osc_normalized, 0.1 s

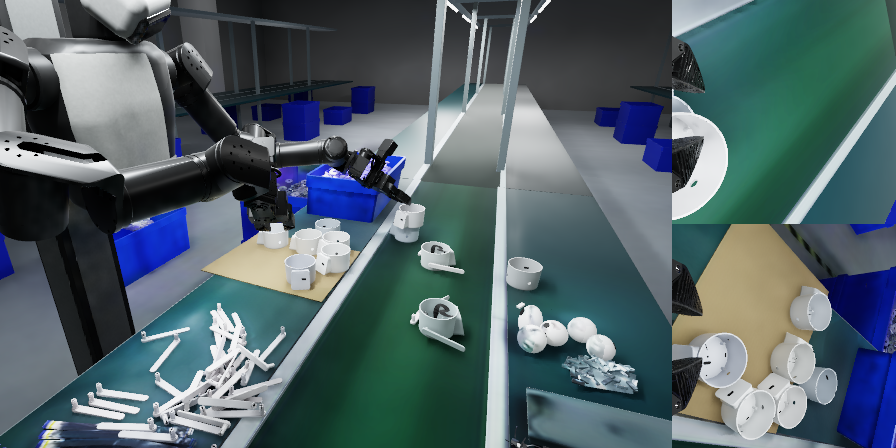R 331 100 218, -22 72 -66, 94 33 4, 33. L 568 640 122, 53 57 -63, 76 -65 5, 34. Camera 730 -727 607, -27 88 -39, 96 29 -1

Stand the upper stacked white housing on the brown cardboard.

[0.000, 0.000, 0.000, 0.000, 0.000, 0.000, 0.26, 0.005, 0.009, -0.028, 0.000, 0.000, 0.000, 0.26]
